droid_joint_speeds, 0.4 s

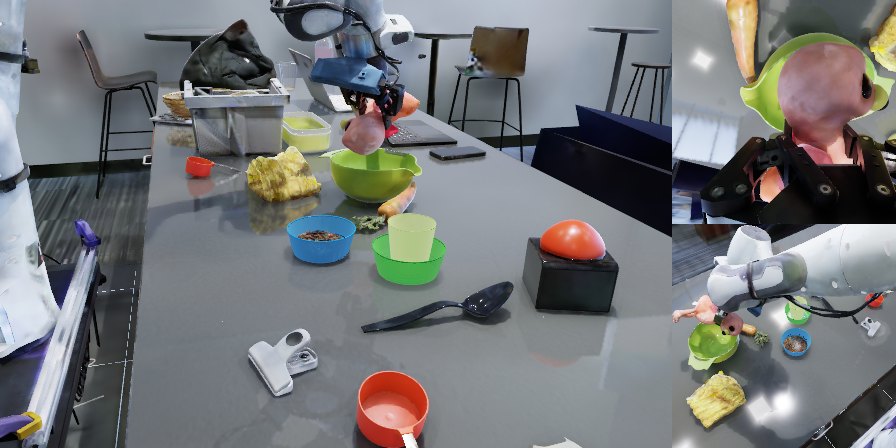R joints 7 13 9 -113 25 147 -42, 653 230 182, 28 35 -89, -65 75 9, 47. Camera 265 -880 435, 25 89 -38, 96 -26 1

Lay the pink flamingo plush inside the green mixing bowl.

[-0.08, 0.29, 0.21, -0.02, 0.34, 0.32, -0.46, 0.88]
